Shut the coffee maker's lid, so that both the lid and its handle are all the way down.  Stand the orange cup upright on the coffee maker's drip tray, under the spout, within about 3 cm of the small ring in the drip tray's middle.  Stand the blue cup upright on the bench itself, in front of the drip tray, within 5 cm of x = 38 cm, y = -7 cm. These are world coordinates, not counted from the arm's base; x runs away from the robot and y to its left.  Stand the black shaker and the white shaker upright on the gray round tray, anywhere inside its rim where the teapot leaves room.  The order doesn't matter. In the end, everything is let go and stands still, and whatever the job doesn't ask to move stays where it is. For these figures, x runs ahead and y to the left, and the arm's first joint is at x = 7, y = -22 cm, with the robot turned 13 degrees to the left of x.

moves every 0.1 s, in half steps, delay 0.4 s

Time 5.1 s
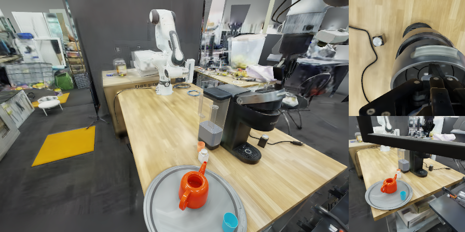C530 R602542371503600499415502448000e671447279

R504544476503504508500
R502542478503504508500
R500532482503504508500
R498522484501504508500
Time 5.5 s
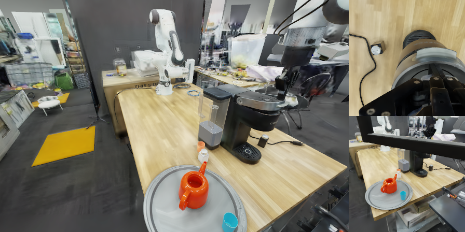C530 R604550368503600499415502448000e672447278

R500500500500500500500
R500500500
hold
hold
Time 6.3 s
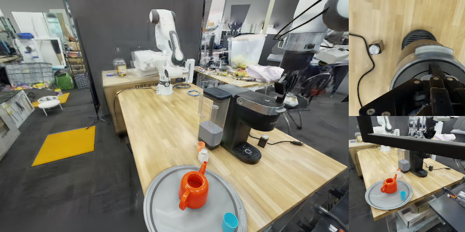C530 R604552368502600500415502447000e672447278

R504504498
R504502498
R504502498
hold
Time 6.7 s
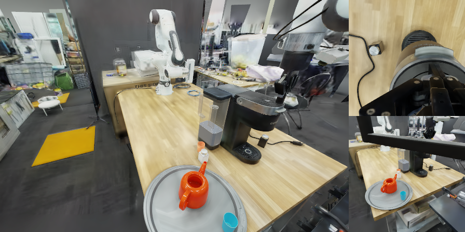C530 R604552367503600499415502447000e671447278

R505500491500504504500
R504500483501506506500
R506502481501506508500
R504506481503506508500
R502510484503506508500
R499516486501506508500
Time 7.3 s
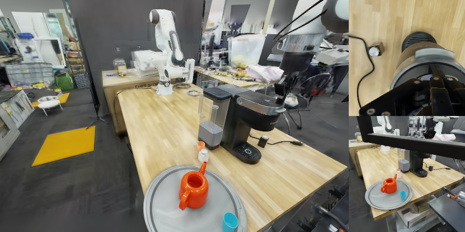C530 R604553367503600499415502447000e671447278

R497520488501506508500
R497524488501506506500
R497524488501506506500
R497522488499504506500
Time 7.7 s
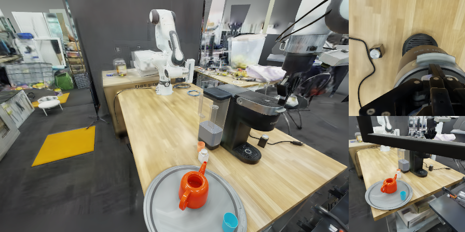C530 R605553366503600499415502447000e672447277

R497522488499504506500
R497522488499504506500
R497522488499504506500
R497522488499504506500
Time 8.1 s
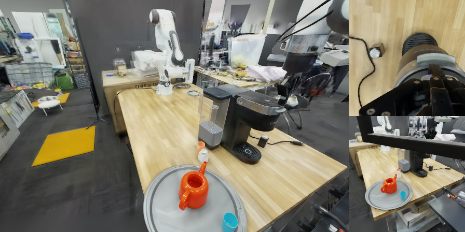C530 R605553366503600500415502447000e673447276

R497522488499504506500
R497522488499504506500
R498508484499504506500
R500494482499504506500
R502482458501506506540
R500470436503508508540
R469476409509512511540
R437486392515514515540
R396510388522518516540
R369532394528520519540
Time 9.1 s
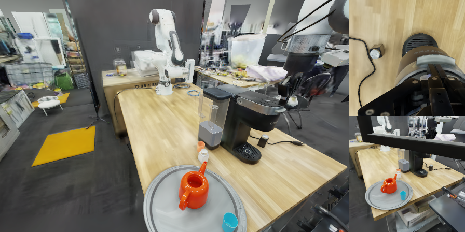C530 R606553365502600500415502448008e673447275

R349550416530522521538
R341558437530524521528
R338562472530524519518
R333566500530524517508
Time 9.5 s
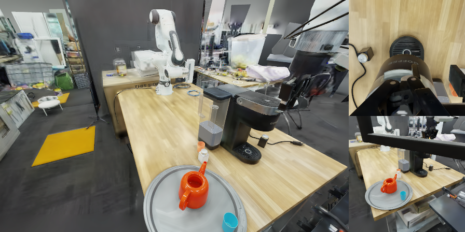C530 R594552349498600509412503453051e676448267

R338584532524522516500
R338598550518520516500
R356626564510516517500
R368648571502514518500
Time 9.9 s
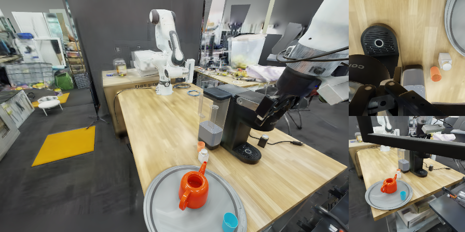C530 R575559341493597525408503461079e671448268

R388668571497510514500
R402678570495508513500
R420666560493506511500
R428652549495504509500
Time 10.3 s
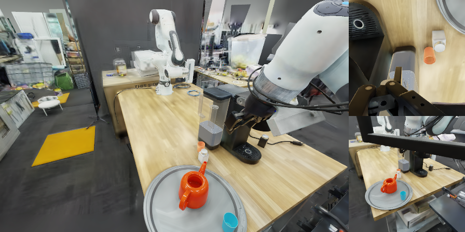C530 R557571348492591541405506469079e656451287

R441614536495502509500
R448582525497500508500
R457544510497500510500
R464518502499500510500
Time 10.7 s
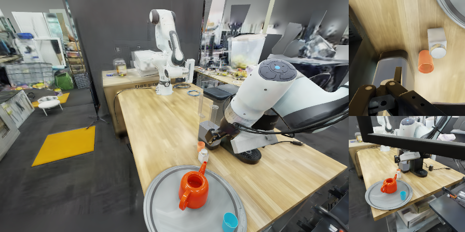C530 R549595359492591542404504472079e643463311

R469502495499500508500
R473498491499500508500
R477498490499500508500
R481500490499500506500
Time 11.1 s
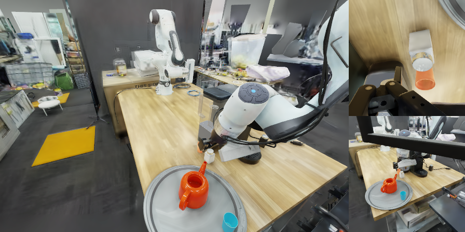C530 R545608364492591541404504473079e636472320

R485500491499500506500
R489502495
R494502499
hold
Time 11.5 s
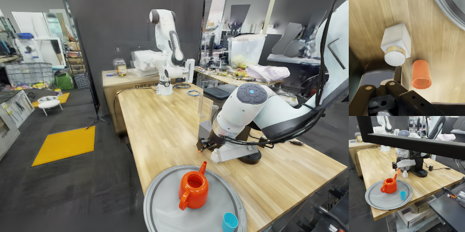C530 R543608364490591541404502473079e635473320

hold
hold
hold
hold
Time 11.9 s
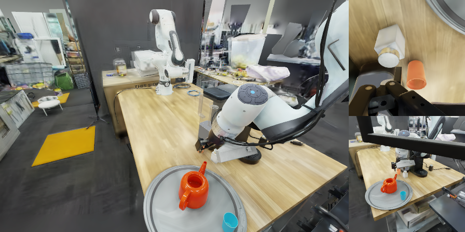C530 R542608363489591540404500473079e635473320

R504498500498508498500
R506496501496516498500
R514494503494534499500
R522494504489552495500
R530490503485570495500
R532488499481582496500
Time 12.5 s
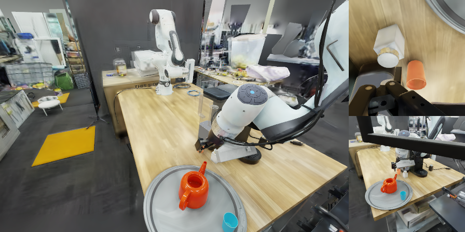C530 R541608363488591540403499474079e635473320

R534488497480588496500
R536490494480590498500
R535492492480590500500
R535494491478592502500
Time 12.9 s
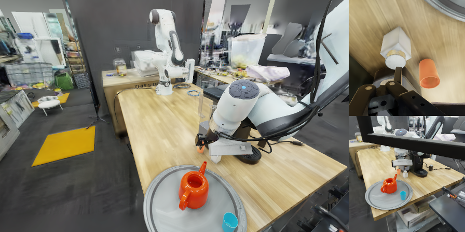C530 R544607366497592538400497499079e634474320

R535498491480584504500
R533500493482578504500
R531504493484560502500
R527506489486546499500
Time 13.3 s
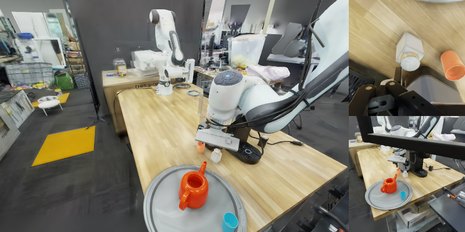C530 R548605367510595529410497543079e634474320

R521520488488530499500
R519532486490518497500
R519558486490510497500
R517580490490506497500
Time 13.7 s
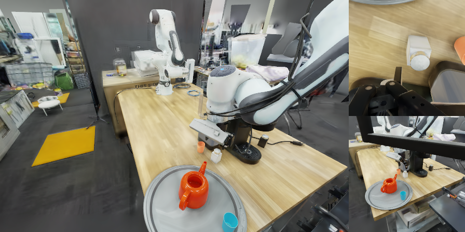C530 R551605369514597519431496572079e634474321

R513586493492504499495
R510582497494504499495
R506564499
R502546500
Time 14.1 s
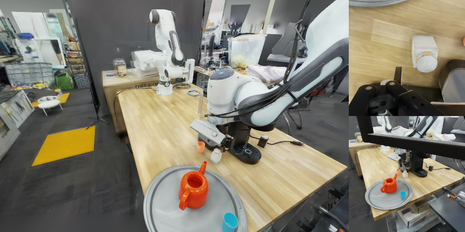C530 R555612369516598515437498578079e633477323

R498526500
R498514498
R498504496
R500500496
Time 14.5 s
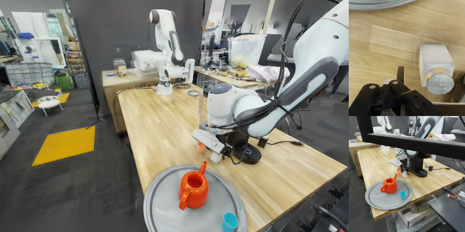C530 R557623369517598513438500579074e631482326

R500500496500500500460
R500500496500500500460
R502500496500500500460
R501500494500500498460
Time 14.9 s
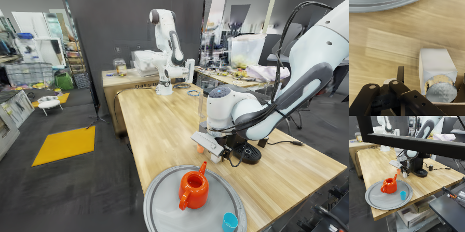C530 R556625369517598513439500579074e630484327

R502500496500500498460
R502500496500500498460
R504500498500500498466
R504500498498500498466
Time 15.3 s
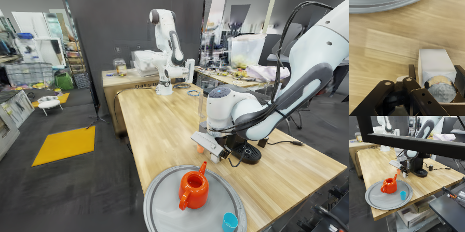C530 R556625369516598513438500579045e630484327

R504500498498500498466
R504500498
R504500498
R504500498
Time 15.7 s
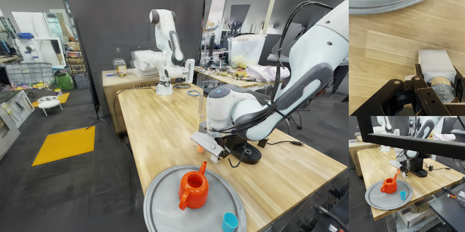C530 R556625369516598513438500579034e629484327

R504500498
R504494498
R504486498
R502472498
R502456496
R500448496
R500440496
R499450494
R503464494
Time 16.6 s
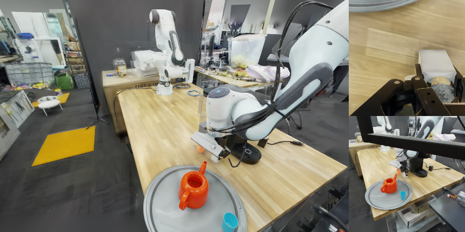C530 R557625369517598513439500579034e630484327

R505476491
R507482491
R507484491
R507484491
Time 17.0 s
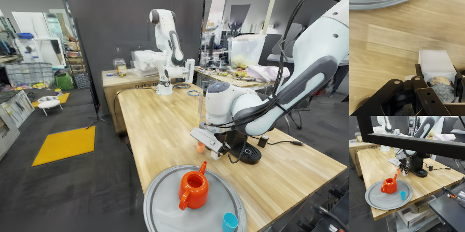C530 R556620370518597514439500579034e630482325

R507484491
R505486493
R504490496
R502496498
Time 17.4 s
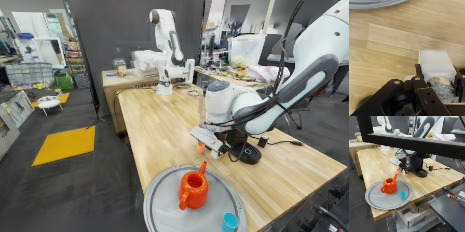C530 R556619370518598513439500579034e631481325

hold
hold
hold
hold
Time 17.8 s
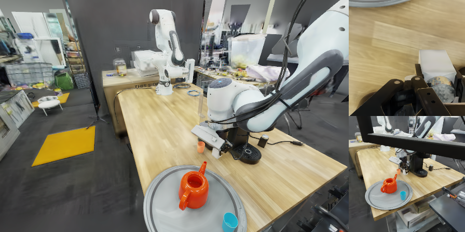C530 R556616369517598512438501579034e632479325

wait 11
R494486497
R491470491500498502490
R486444463500490502490
R484420435502482500490
R485410389502468498490
R492408354502458498490
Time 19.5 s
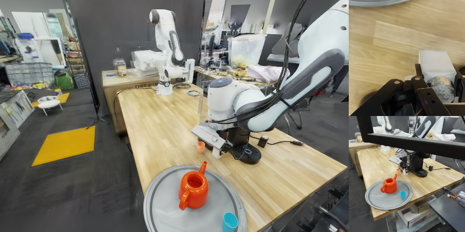C530 R556616369517598512438501579034e632479324

R497420329504450496490
R501430323504446496490
R491440326504444498490
R480444335504442498490
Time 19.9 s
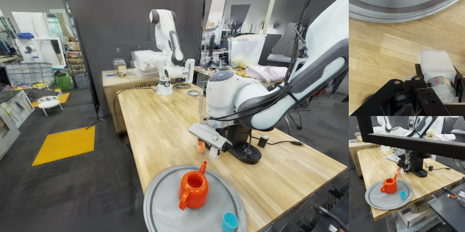C530 R549607357513598513429500571034e633474319

R459448347504442500490
R442450355504442500490
R427462371504444500490
R416474384504446498490
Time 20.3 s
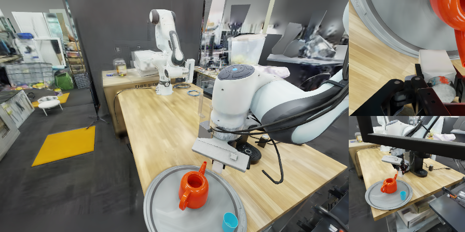C530 R545600333510598516414501552034e634467309

R419512408506452497490
R422552425506458497490
R439596450504468498490
R451622471504478498490
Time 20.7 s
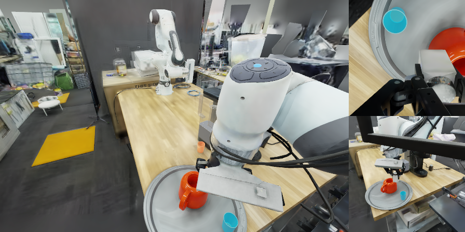C530 R533593307504598518402500522034e631465301

R463628488504484500490
R465626495502490504490
R472604499503494506490
R474584501505498506490
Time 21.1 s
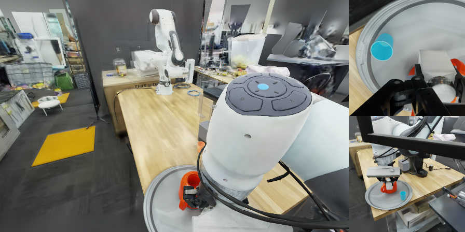C530 R526600295502598519400501505034e623471300

R478558500505498508490
R478542500505500508490
R480528500505500508490
R482520500507500507490
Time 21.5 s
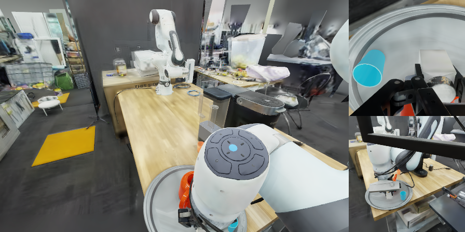C530 R524616294503598518400503501034e616480302

R482516500507500507490
R484516500507500507490
R486512499505500508530
R486510501505500508530
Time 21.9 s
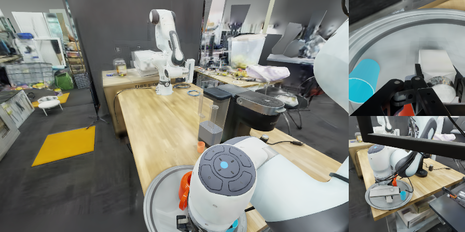C530 R523622294504598518400504501034e613485303

R486506501505500508530
R486506501505498508521
R486504501505498508512
R488506501505498508500
